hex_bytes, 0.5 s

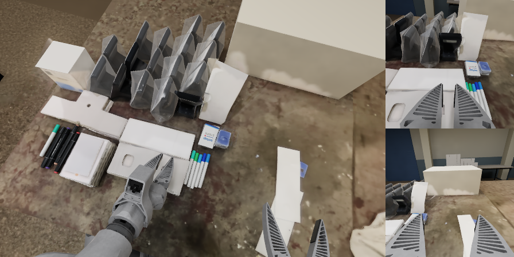R 257 485 -37, 25 37 90, 96 5 -28, 119. L -57 597 114, 27 65 71, 95 -6 -31, 27. Camera 710, 4 94 34, 100 -5 0

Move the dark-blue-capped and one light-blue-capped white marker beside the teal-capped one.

8008008008008008000246F2B568E38097F0812C32
